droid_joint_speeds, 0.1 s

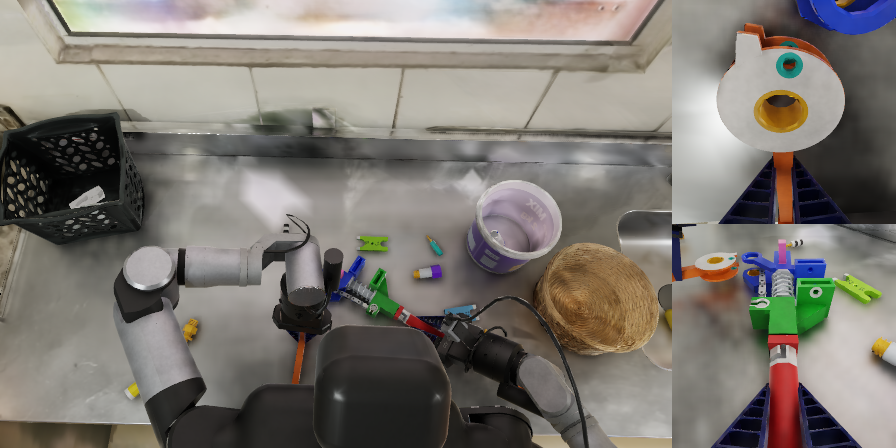R joints 23 -61 5 -127 72 -34 17, 273 -161 28, 45 78 -43, 86 -50 -1, 24. L joints -85 51 -78 -114 97 83 14, 231 95 26, -23 3 -97, -11 -99 -1, 14. Camera 7 32 1181, 40 0 -92, 3 -100 1

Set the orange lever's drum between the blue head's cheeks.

[0.00, 0.00, 0.00, 0.00, 0.00, 0.00, 0.00, 1.00, -0.04, -0.08, -0.01, 0.06, -0.04, 0.01, 0.03, 1.00]
